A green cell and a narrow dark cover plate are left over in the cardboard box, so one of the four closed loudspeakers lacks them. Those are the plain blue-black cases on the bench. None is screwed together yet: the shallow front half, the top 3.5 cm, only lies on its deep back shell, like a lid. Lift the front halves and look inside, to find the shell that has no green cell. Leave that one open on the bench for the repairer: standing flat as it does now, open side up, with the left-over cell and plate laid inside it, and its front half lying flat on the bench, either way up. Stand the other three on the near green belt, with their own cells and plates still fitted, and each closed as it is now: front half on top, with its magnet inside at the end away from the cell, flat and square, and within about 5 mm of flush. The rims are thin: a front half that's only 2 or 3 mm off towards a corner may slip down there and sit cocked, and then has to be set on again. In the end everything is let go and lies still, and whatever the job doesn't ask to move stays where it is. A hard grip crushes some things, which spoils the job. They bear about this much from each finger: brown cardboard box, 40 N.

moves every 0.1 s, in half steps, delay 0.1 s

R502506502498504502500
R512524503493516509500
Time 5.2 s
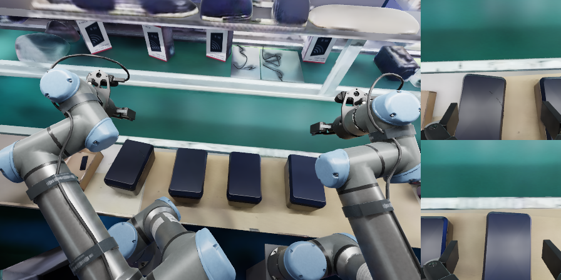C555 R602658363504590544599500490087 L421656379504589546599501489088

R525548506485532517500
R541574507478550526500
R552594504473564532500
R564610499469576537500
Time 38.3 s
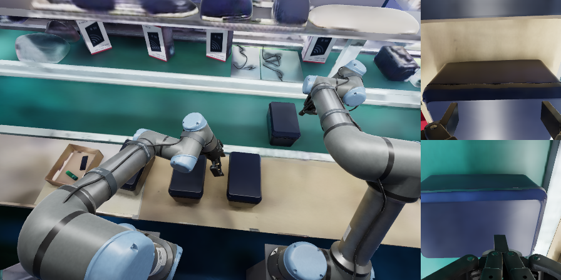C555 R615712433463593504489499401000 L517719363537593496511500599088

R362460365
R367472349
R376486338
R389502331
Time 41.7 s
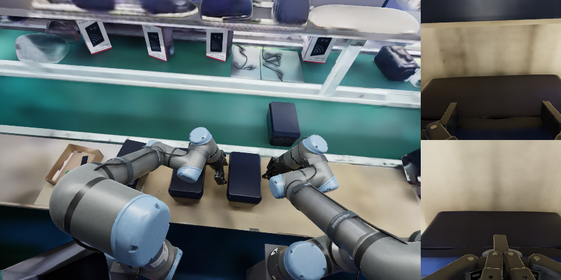C555 R565734358463593504488500401000 L522739363537593496511500599088

R492502501 L508496501
R494502501 L504496504
R496500498 L504496504
R496496498 L504492504
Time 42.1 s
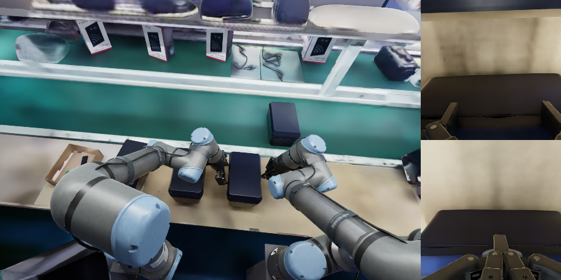C555 R564735358464593505487500401000 L523739362536593496511500599088

R496492498 L504488504
R496480498 L504476504
R496470500 L504466504
R496464500 L504460504
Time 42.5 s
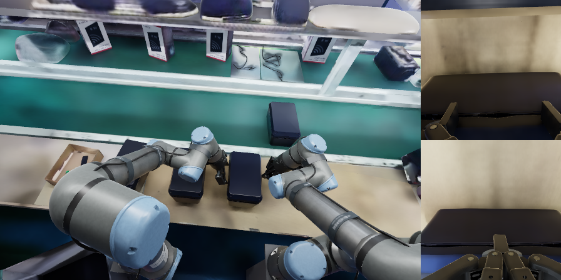C555 R564733358464593504487500401000 L523737362536593495511501599088

R496466500 L504460504
R496466500 L504462504
R496466500 L504460504
R496464500 L504460502
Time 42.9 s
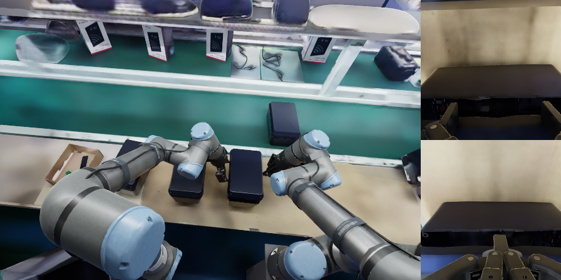C555 R564727358464593504487500401000 L523731362536593495511501599088

R496466500 L504462502
R496466500 L504462502
R496466500 L504462504
R496472500 L504470504
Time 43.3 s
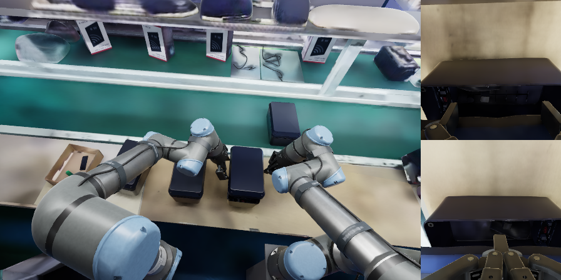C555 R564721358464593504487500401000 L523725362536593495511501599088

R496484500 L504482502
R496496498 L502492502
R496498498 L502492502
R494498501 L502494502
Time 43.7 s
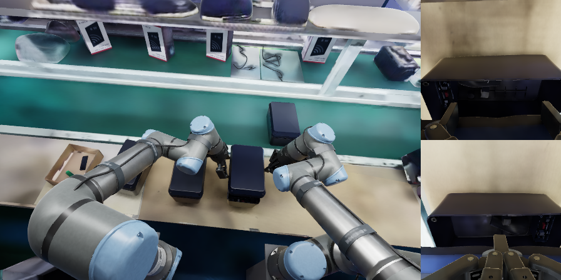C555 R564718358464593504487500401000 L523723362536593495511501599088

R496498500 L504494502
R496498500 L504496502
R496498500 L504494502
R496498500 L504494502
R496498500 L504496502
R496498500 L504496502
R496498500 L504496502
R496498500 L504494502
R496498500 L504496502
R508500499 L516496501
R520502498 L528498500
R528504498 L536500499
R528504498 L536500499
R528504498 L536500499
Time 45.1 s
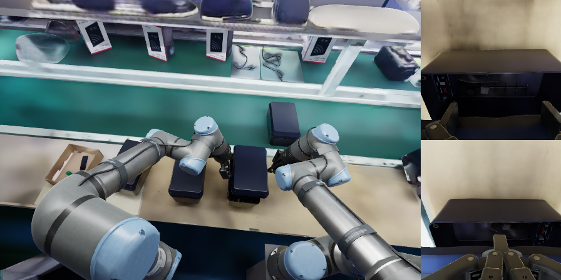C555 R568719358464593504488500401000 L527723362536593496511501599088

R528502498 L536500499
R528502498 L536500499
R528502498 L534500499
R528504498 L536500499
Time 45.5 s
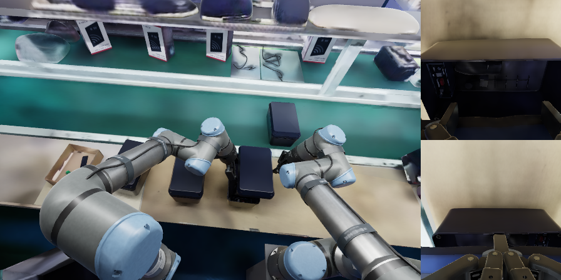C555 R574720357464593504488500401000 L533724361536593496511501599088

R528504498 L536500501
R528504498 L536500501
R528502498 L536500499
R528502498 L536500499
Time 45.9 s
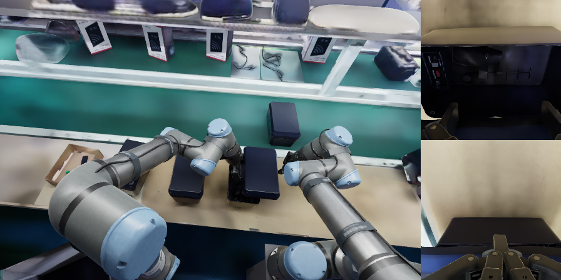C555 R579721357464593505488500401000 L539725361536593495511501599088

R530504497 L536500499
R530504499 L536500501
R528504498 L536500499
R528502498 L536500499
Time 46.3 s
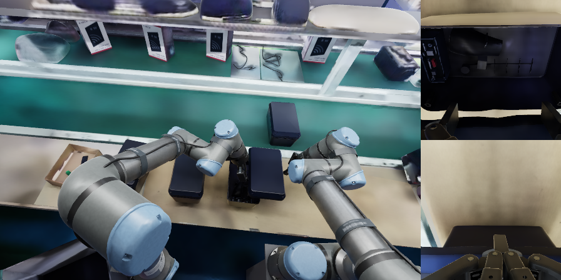C555 R585721356464593504488500401000 L545726361536593496511501599088

R528504498 L536500499
R528504500 L536500499
R528504500 L536500499
R528502498 L536500499
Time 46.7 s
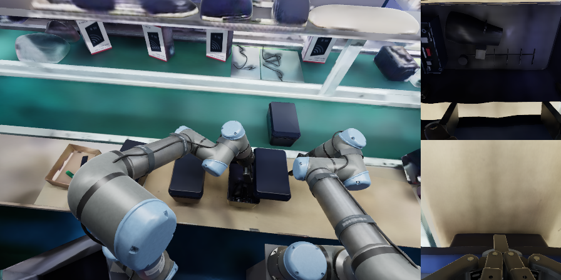C555 R591722356464593504488500401000 L550726360536593496511501599088

R530502497 L538500499
R530504497 L536500499
R528504500 L536500499
R528504500 L534500499
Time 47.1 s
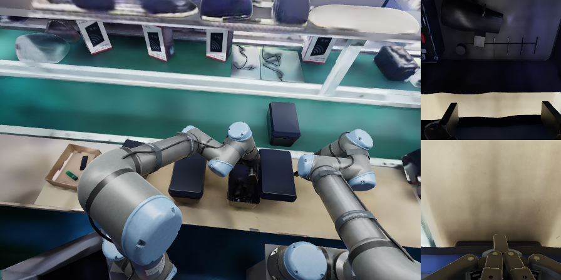C555 R597723355464593504488500401000 L556727360536593496511501599088

R528504498 L536500499
R530504497 L536500499
R530504497 L536500499
R530504499 L536500499
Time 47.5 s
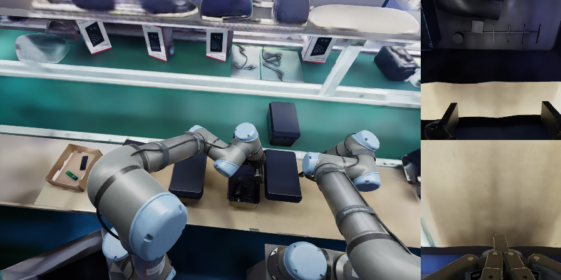C555 R603724355464593504488500401000 L563728359536593496511501599088

R530504497 L536500497
R530504497 L538502497
R528504498 L536500497
R528506500 L536502499
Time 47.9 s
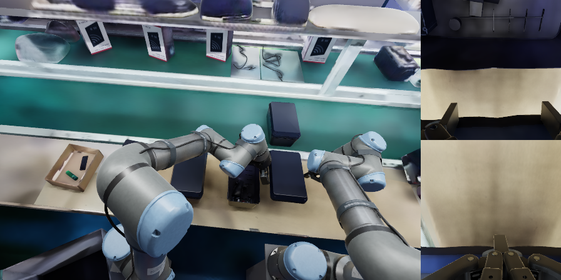C555 R608725354464593504488500401000 L568729359536593496511500599088

R528506500 L536502499
R530508499 L538502499
R530506497 L536502497
R530508497 L536502497
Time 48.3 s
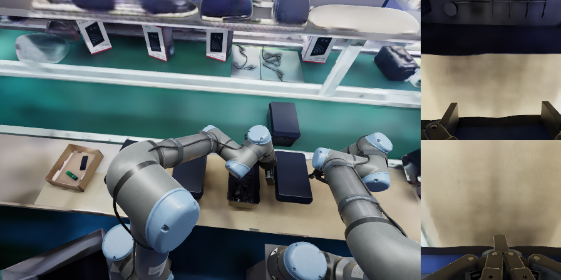C555 R614726354464593504488500401000 L573730358536593496511500599088

R528506498500498502500 L536502497
R526512500 L534506499
R524514500 L532510499
R524518500 L532514497
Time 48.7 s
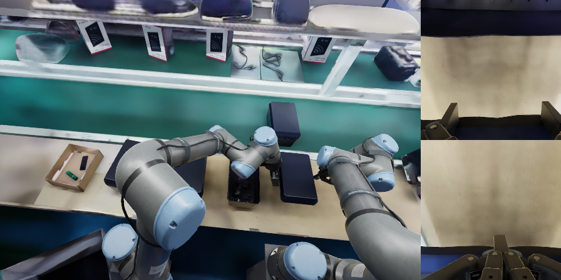C555 R620727353463593504488500401000 L579732358536593496511501599088

R524518498 L532514497
R520522498 L528518498
R516526501 L522520500
R512530501 L520524500
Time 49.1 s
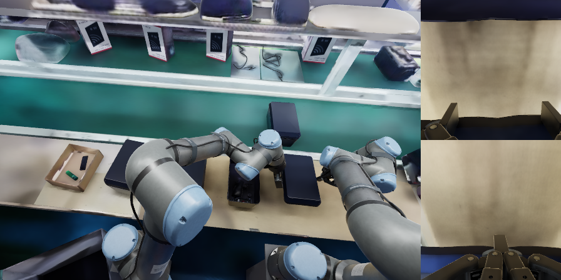C555 R624731353463593504488500401000 L583735357536593496511500599088

R512528499 L520522498
R508530497 L516526499
R504532500 L510526499
R500536500 L508530499
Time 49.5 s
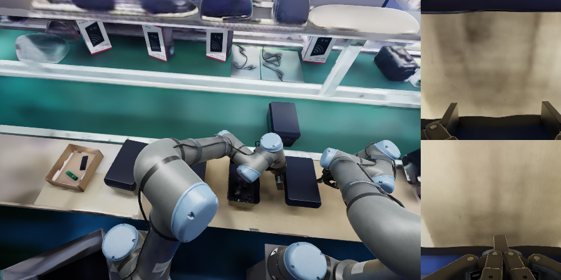C555 R626736353463593504488500401000 L586740357536593496511500599088

R498536498 L506530499
R498534498 L506530499
R498534498 L506530499
R498534498 L506530499
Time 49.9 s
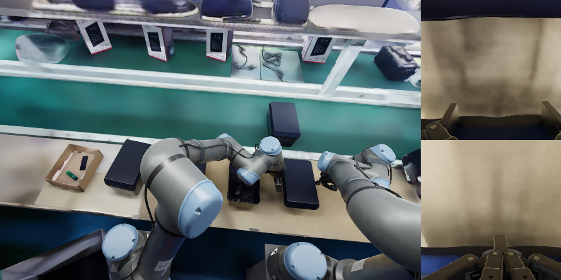C555 R627742353463593504488500401000 L586746357536593496511500599088

R498534498 L506528497
R498530498 L506524499
R496526498 L504520500
R496522498 L504518500
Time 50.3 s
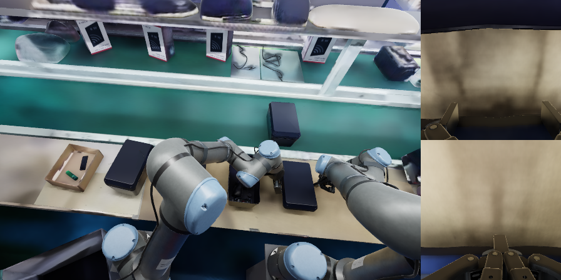C555 R627747353463593504488500401000 L586752357536593496511500599088

R496522498 L504516500
R496516500 L504512500
R496514498 L504508500
R496508498 L502506500
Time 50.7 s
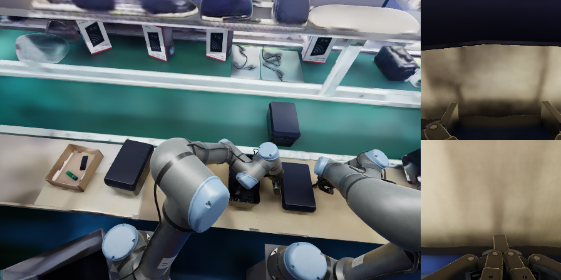C555 R627750353463593504488500401000 L586755357536593496511500599088

R498508498 L502506500
R502504498 L498502500
R504502498 L494500501
R508490499 L490488501
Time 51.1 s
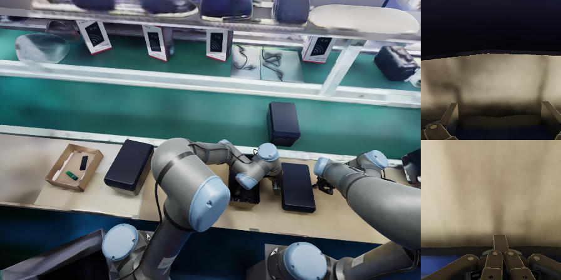C555 R627751353463593504489500401000 L586756357537593496511500599088

R512480499 L488474503
R512472499 L488466503
R508470499 L492466503
R504468500 L496466502
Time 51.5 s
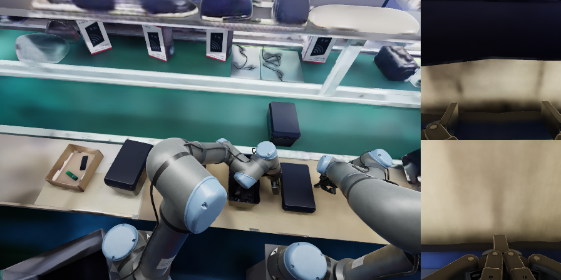C555 R629748353463593504489500401000 L584752357537593496511500599088

R504466500 L498464502
R504466500 L500462504
R504466502 L500460504
R502466502 L500462504
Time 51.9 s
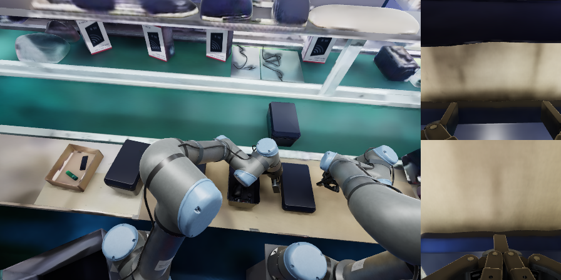C555 R630742353463593504489500401000 L584747357536593496511500599088

R502466500 L498462504
R502468500 L498464504
R502468500 L498462504
R502468500 L500462504
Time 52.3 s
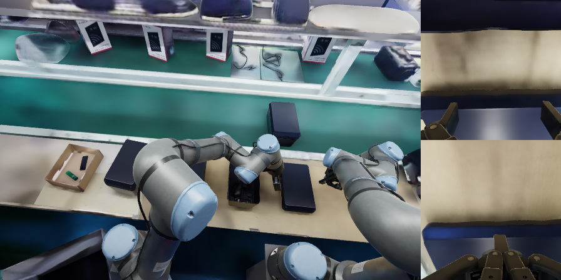C555 R630736353463593504489500401000 L583741357536593496511500599088

R504466500 L500460504
R504468500 L500462502
R504468500 L498462502
R502468500 L498462502
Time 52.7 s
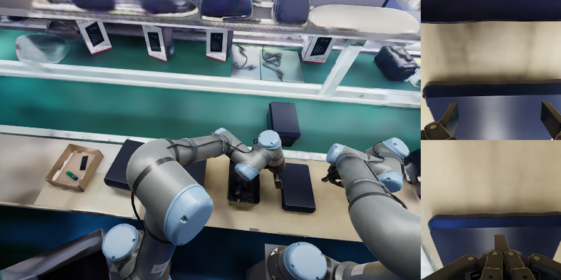C555 R630730353463593504489500401000 L583735357536593496511500599088

R502470500 L500466504
R502482500 L500478504
R502494500 L500488504
L500494502
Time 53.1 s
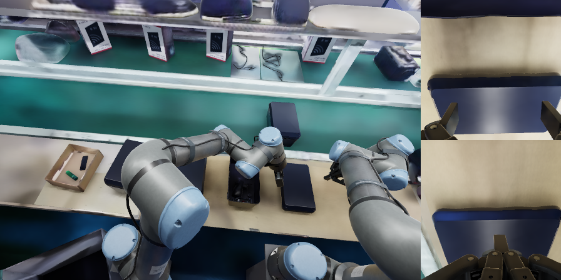C555 R631726352463593504489500401000 L583731357537593496511500599088

L500496502
L502496502
L502496502
L502496502
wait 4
L491498509
L462492529500498502500
L419484559
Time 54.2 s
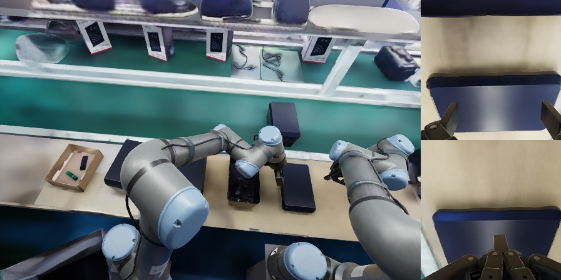C555 R631726352463593504489500401000 L582730359537593496511500599088

L373478585503498506500
L334472601503500506500
L298470602503500508500
L271470592501500508500
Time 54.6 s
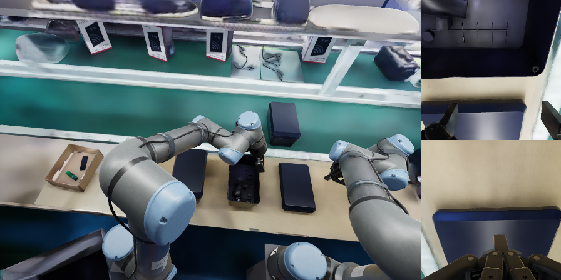C555 R631726352463593504489500401000 L558725374534594498510499599088

L255472571499500506500
L247474548
L249478519
L260484490498500500500
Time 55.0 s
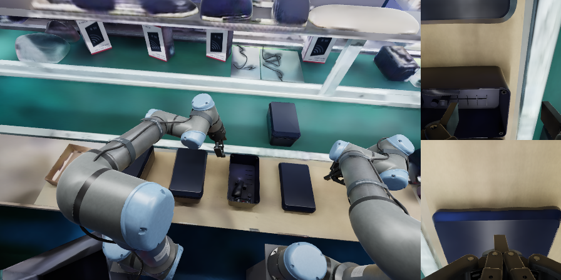C555 R631726352463593504489500401000 L514719387531595497510499599088

L280490467
L309496448496500496500
L338502438497500494500
L368506433497500492500
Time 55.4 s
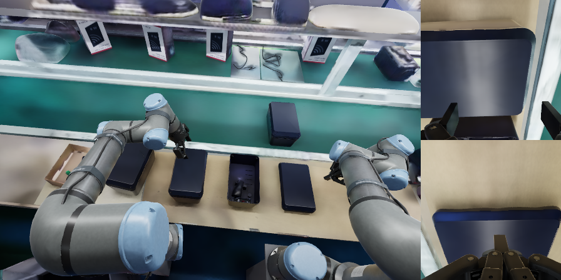C555 R631726352463593504489500401000 L475717381532595496510501600088

L396510437499500494500
L425510444499500494500
L448510456501498494500
L472508472
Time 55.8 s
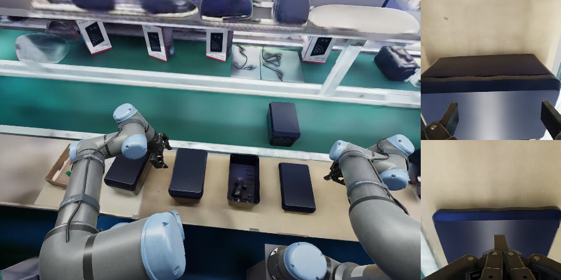C555 R631726353463593504489500401000 L457718371536593496510500600088

L489504487
L499504494
L500502496
L500504498
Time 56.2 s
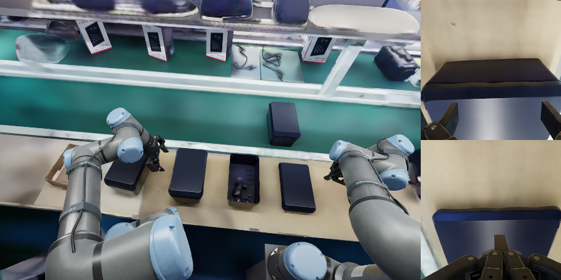C555 R631726353463593504489500401000 L454719368537593497509499600088

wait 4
R494500504
R481500518
R459498536498498496500
R432498552497498494500
R409496562497498492500
R386494570497500494500
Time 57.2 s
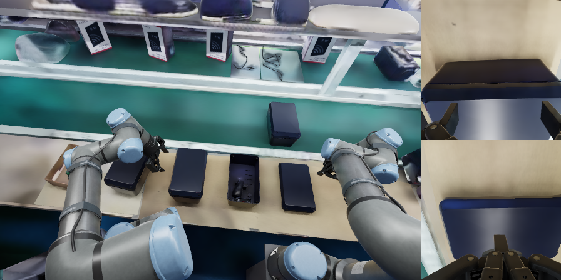C555 R623726360465594503489499401000 L454719368537593497509500600088

R364492574497498494500
R344492572499498494500
R325490563501498494500
R310488550
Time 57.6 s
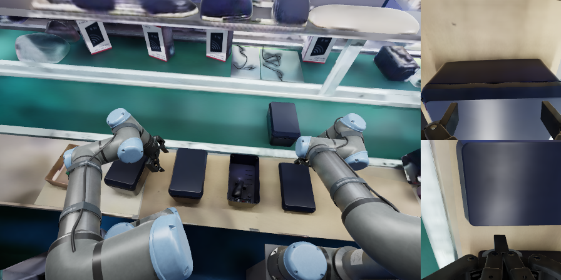C555 R598724373469595502490499400000 L454719368537593497509500600088

R296484535502500498500
R291484518
R289482498504500502500
R294482480502500504500
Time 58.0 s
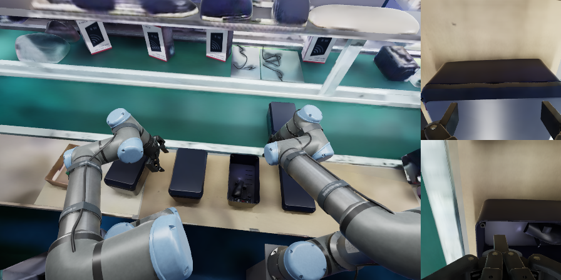C555 R561722379470595503490500400000 L454719368537593497509500600088

R302482463503500506500
R319482451501500506500
R341482443501500508500
R365484443499500508500
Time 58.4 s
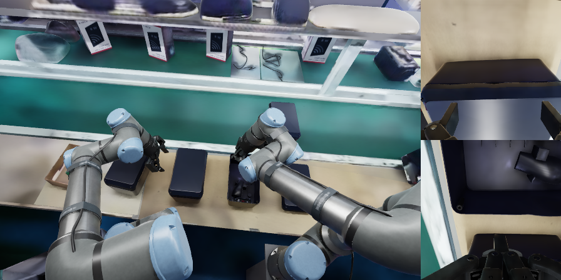C555 R526718373467594504490501401000 L454719368537593497509500600088

R389488447499498506500
R420490457
R451494470500500502500
R481496486
